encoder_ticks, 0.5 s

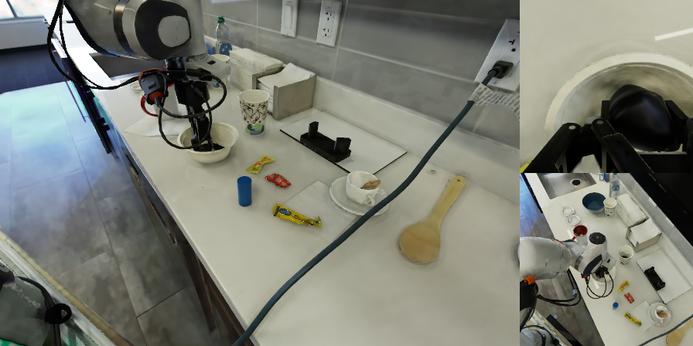R joints 2 9 0 -141 -3 149 40, 475 14 38, -3 -2 -100, 57 82 -3, 50. Camera 80 -399 393, 66 40 -64, 51 -86 0
2071,2149,2044,442,2017,3744,2501,50

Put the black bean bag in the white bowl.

2067,2157,2045,427,2028,3783,2494,10
